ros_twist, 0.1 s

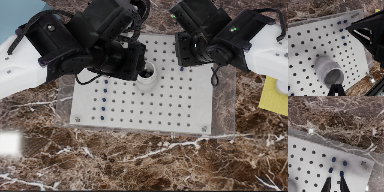R 332 -93 76, 35 17 -92, 18 -98 -12, 13. L 272 13 135, 14 -50 -85, -34 -83 43, 6. Camera 0 -4 875, 27 1 -96, 0 -100 -1

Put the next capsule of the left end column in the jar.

right_twist: {linear: {x: 0.000, y: 0.000, z: 0.000}, angular: {x: 0.02, y: -0.03, z: 0.02}}
right_gripper: {position: 0.013}
left_twist: {linear: {x: -0.001, y: -0.003, z: 0.001}, angular: {x: 0.00, y: 0.00, z: 0.00}}
left_gripper: {position: 0.001}
